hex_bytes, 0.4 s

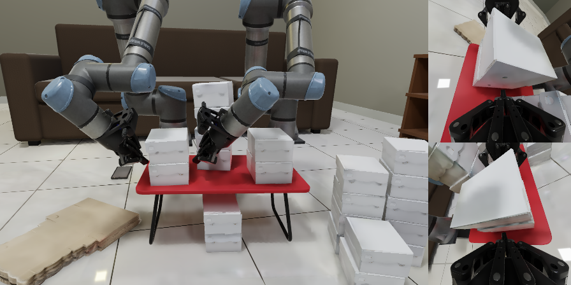R -211 298 798, 51 73 46, 6 50 -86, 0. L -49 295 808, -58 73 37, -7 -49 87, 1. Camera 569, 0 28 96, 100 -1 0

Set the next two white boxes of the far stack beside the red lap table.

82580281B800800800FFD824801816800800800FEB
